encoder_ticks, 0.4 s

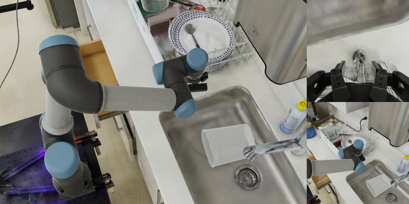R joints -183 -76 106 -124 -74 103, 569 178 90, 8 28 -96, -97 26 -1, 49. Camera 132 -587 1419, 17 47 -86, 94 -34 0
-29,1187,3249,639,1211,3219,49

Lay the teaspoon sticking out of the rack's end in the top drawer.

-18,1214,3263,596,1210,3232,49
